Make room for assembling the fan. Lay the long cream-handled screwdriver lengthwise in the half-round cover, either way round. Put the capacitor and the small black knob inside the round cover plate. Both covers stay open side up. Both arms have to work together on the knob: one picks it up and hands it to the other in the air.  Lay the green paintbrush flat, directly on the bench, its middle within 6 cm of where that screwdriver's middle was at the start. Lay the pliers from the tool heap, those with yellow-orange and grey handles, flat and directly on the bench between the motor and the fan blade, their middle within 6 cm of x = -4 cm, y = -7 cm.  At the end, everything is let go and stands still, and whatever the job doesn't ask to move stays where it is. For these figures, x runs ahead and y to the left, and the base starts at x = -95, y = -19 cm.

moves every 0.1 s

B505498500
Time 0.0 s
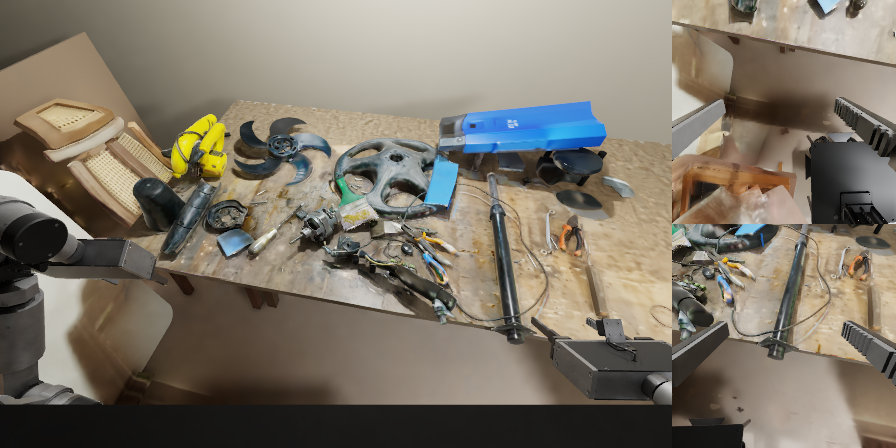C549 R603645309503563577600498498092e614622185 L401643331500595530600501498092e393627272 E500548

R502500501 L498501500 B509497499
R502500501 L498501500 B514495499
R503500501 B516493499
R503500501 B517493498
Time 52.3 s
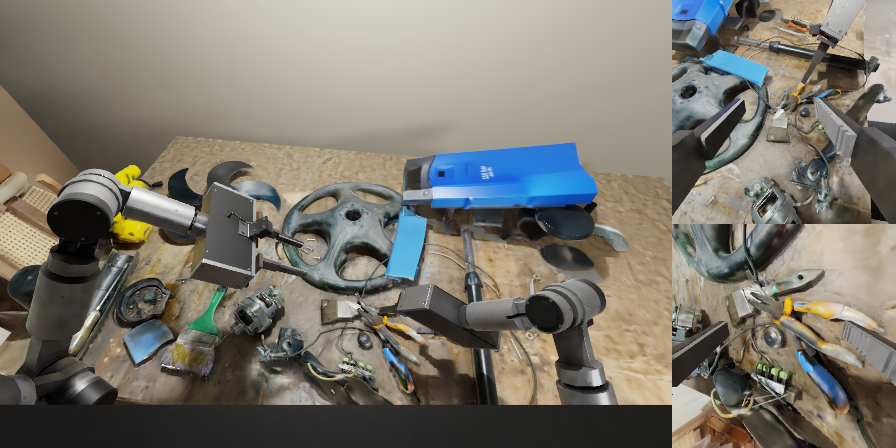C549 R534663322457585531583550477092e595635247 L489620333576564512515501401058e404619283 E500548

R440511490480497498500e476486558
R453510488482498493500e476482554
R470510491486500488500e478479549
R483510494488502485500e480476545
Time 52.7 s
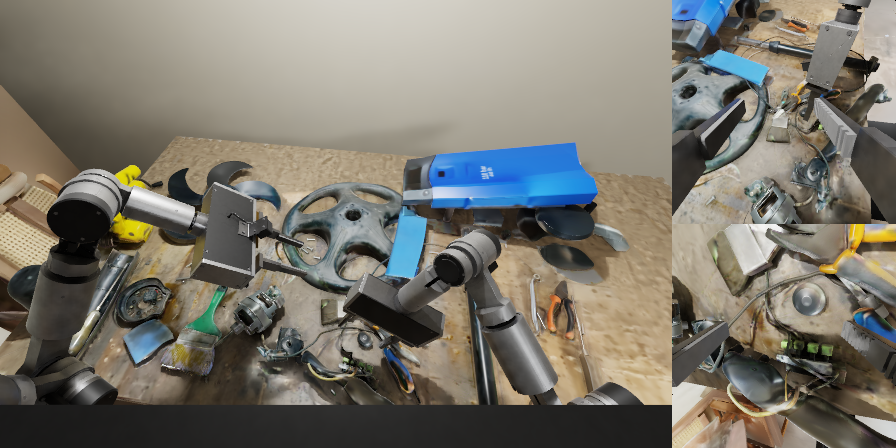C549 R516668317469595507589532466092e585627269 L489620333576564512515501401058e404619283 E500548

R495506498491503484500e482475539
R503504502494504483500e483475534
R508502505497506484500e486478527
R510499507499505487500e489481522
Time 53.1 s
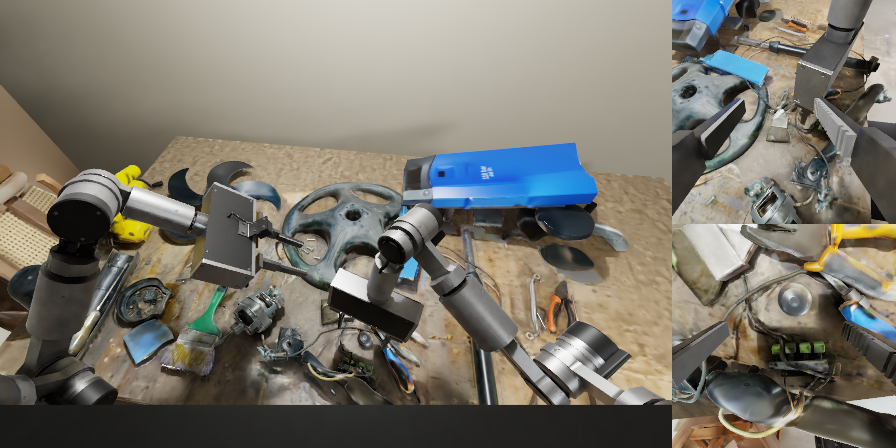C549 R518670318492600500590507458092e578618282 L489620333576564512515501401058e404619283 E500548

R509499506499504490500e493485515
R506499504500503494500e495491509
R502499502e498497503
hold
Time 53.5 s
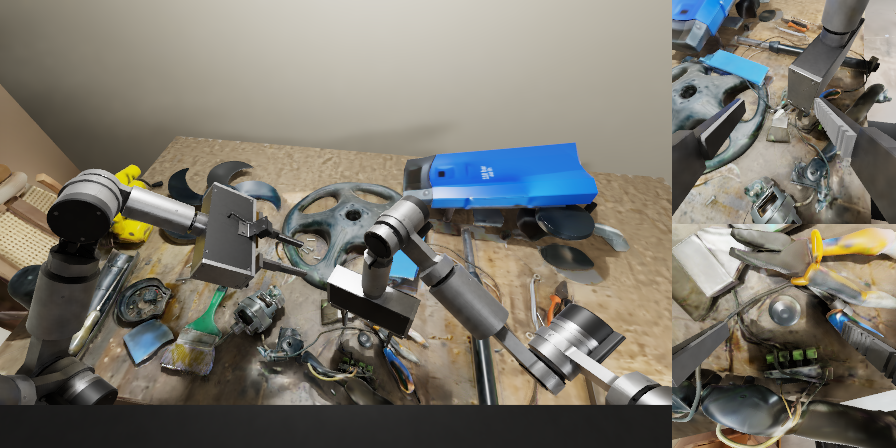C549 R520670319499600500589500455092e577614286 L489620333576564512515501401058e404619283 E500548

hold
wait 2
R500502501500495500460
R501505502500490500460
R501506502500489500464
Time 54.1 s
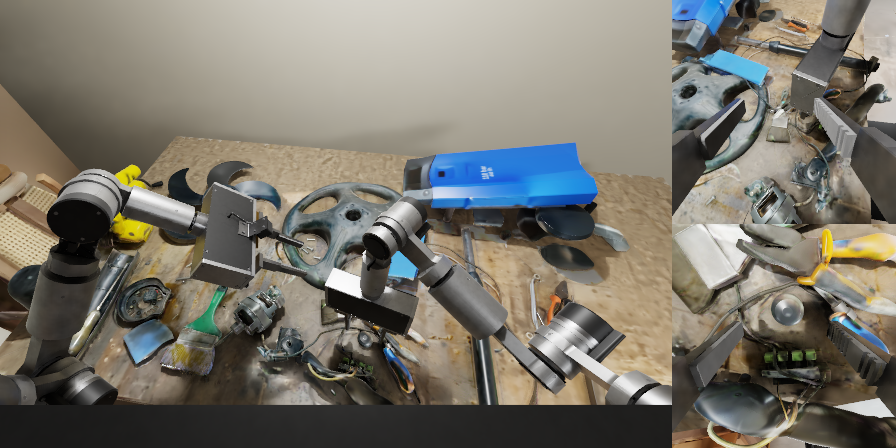C549 R519671319499600500593501464062e577614286 L489620333576564512515501401058e404619283 E500548

R501505501500489500477
R501503501500494500490
hold
R500504500
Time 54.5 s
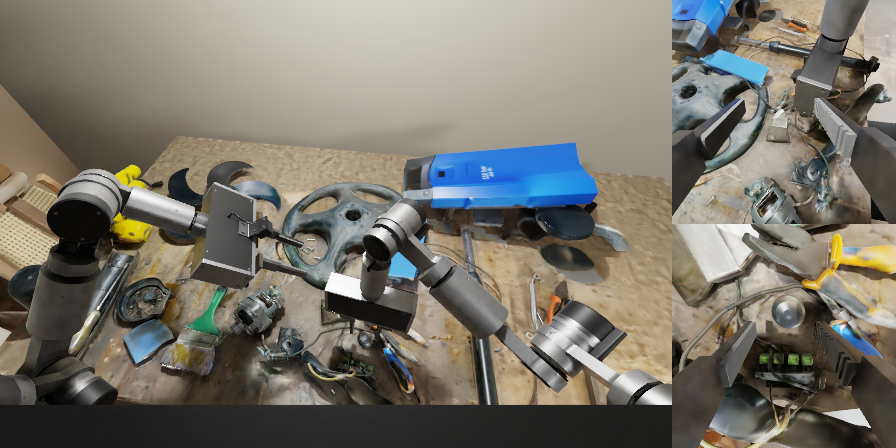C549 R519672319499600500596501471047e578614287 L489620333576564512515501401058e404619283 E500548

R500508500
R500509500
R500505500
R500505500
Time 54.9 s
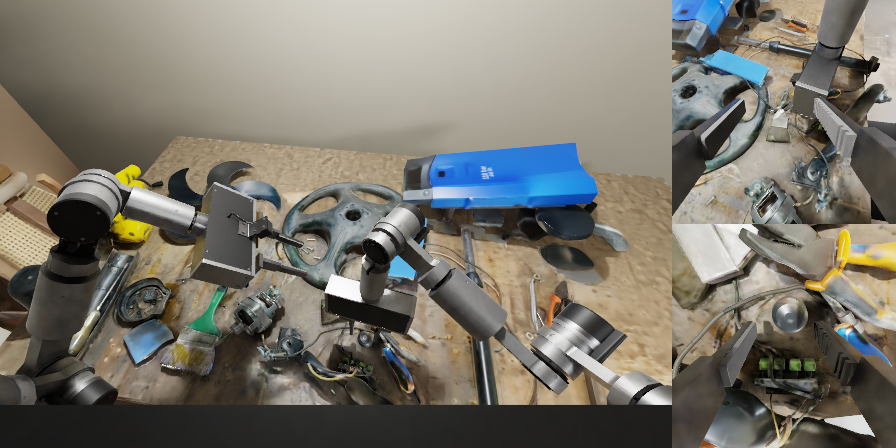C549 R519674320499600500596501471047e578615286 L489620333576564512515501401058e404619283 E500548

R500506500
R500506500
R500506500e497504494
R500505500e497504494
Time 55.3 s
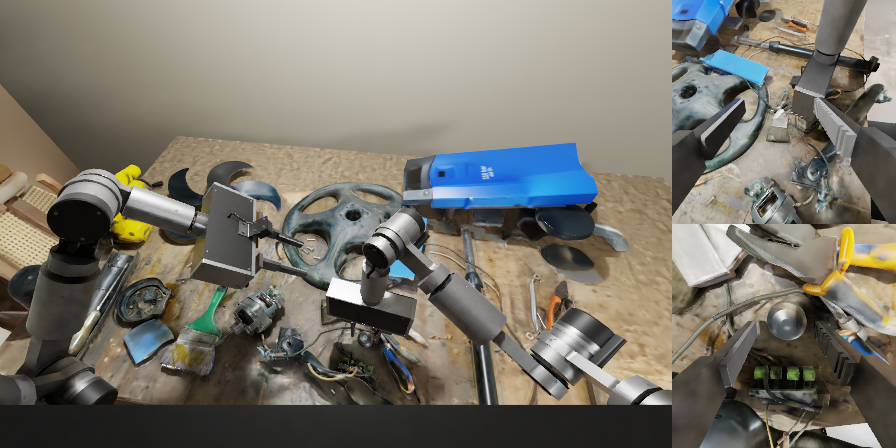C549 R520677320500600500596500471047e578616285 L489620333576564512515501401058e404619283 E500548

R500504499
R500504500
R500504500
R500503500
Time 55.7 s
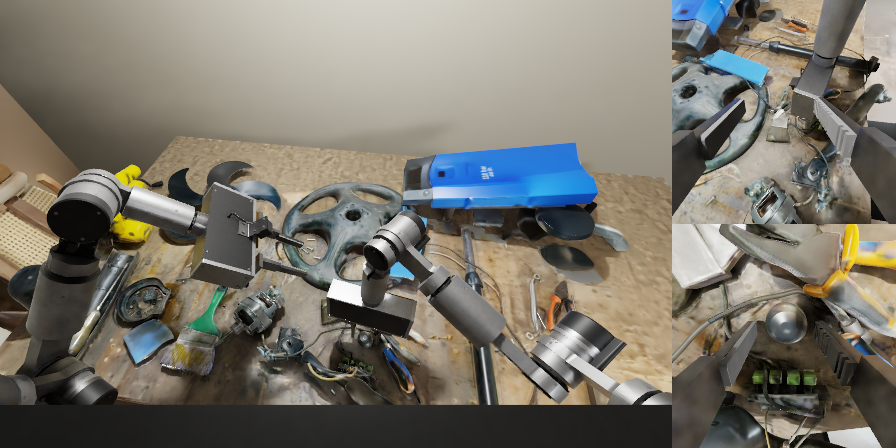C549 R520679320499600500596501471047e578617284 L489620333576564512515501401058e404619283 E500548

R500503500
R500504500
R500504500
R500503500
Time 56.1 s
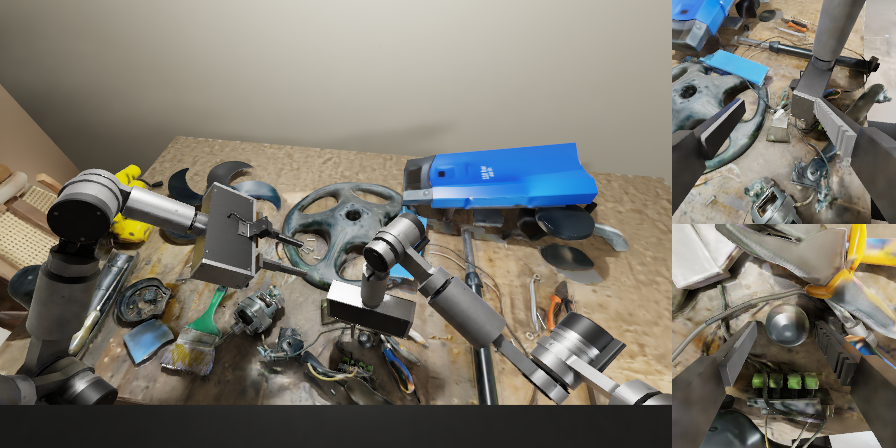C549 R520680320499600500596501470047e578617284 L489620333576564512515501401058e404619283 E500548

R500503500
R500503500
R500503500
R500504500
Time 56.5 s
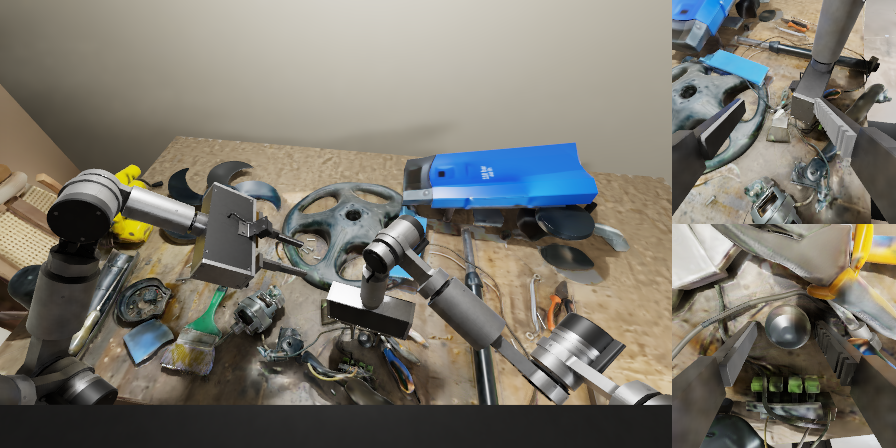C549 R520681320499600500596501470047e578617283 L489620333576564512515501401058e404619283 E500548

R500504500
R500502500500500500460
R500500500500500500460
R500500500500500500464
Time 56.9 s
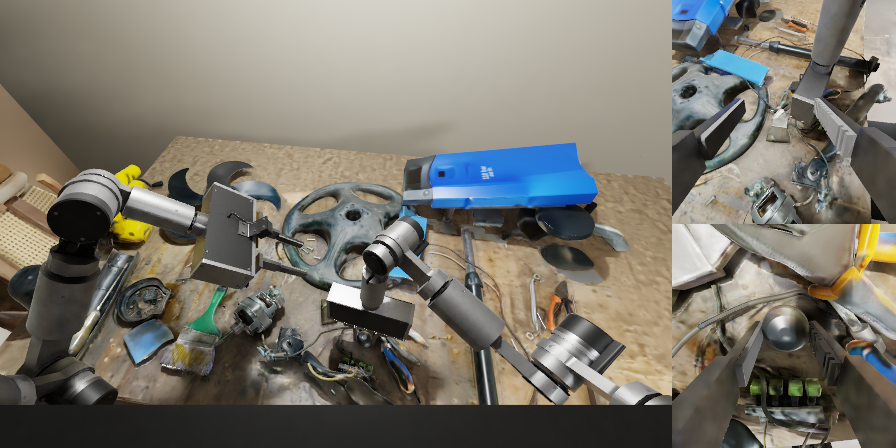C549 R520682320499600500596501470035e578617283 L489620333576564512515501401058e404619283 E500548

R500500500500500500466
R500500500500500500466
R500500500500500500466
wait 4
R500494500
R500488500
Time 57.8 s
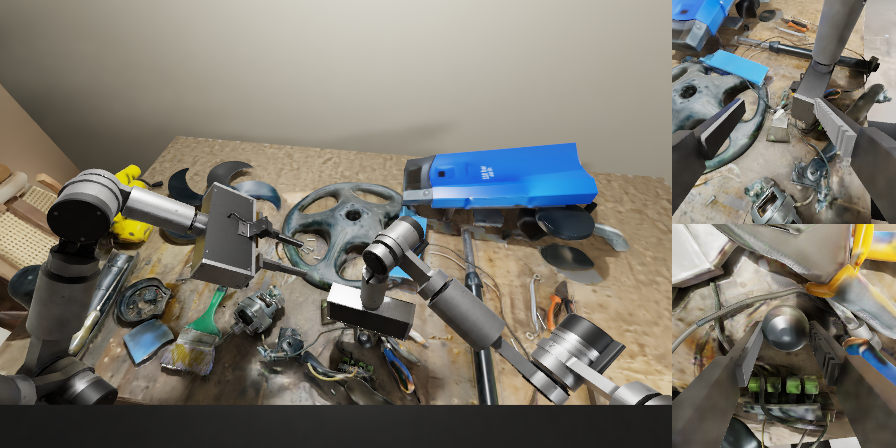C549 R520681320500600500596500471035e578617283 L489620333576564512515501401058e404619283 E500548

R499483501
R497480502
R485478508500496506490
R474477514501493511490
